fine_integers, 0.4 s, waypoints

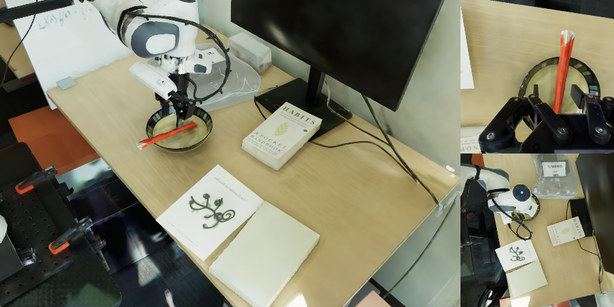R 540 16 135, -18 4 -98, -12 99 6, 56. Camera 137 -711 861, 44 52 -73, 77 -64 0
53957,1629,13516,1798,-29590,-706,5595

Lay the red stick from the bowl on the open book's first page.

55781,5311,13330,1460,-28882,263,5149
